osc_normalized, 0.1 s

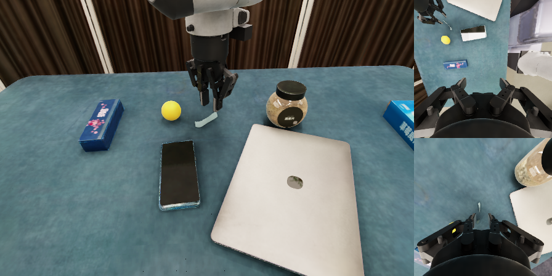R 558 3 67, -3 -1 -100, -65 -76 2, 32. L 328 253 310, 0 3 -100, -100 -1 0, 85. Camera 110 -21 352, 74 6 -67, 6 -100 -3

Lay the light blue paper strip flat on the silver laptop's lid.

[0.000, 0.001, -0.017, 0.000, 0.000, 0.000, 0.24, 0.000, 0.000, 0.000, 0.000, 0.000, 0.000, -1.00]
